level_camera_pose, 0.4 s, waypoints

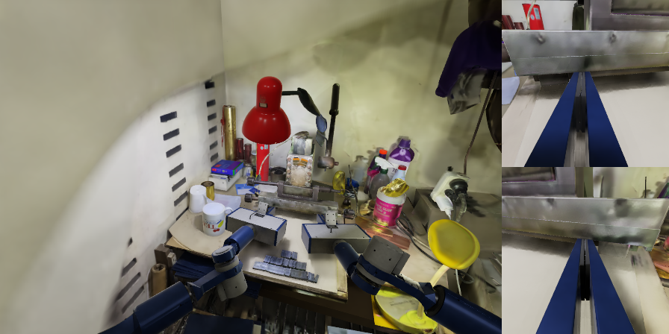R 218 460 621, -1 24 97, 100 1 0, 0. L 71 460 665, 43 23 87, 90 -1 -44, 0. Base. Camera 608, 0 41 91, 100 0 0
R554615405499524597600501500000 L518615416543523587590499456000 B500500500

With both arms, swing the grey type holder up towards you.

R553613401500524597600501500000 L516613412543523587590499456000
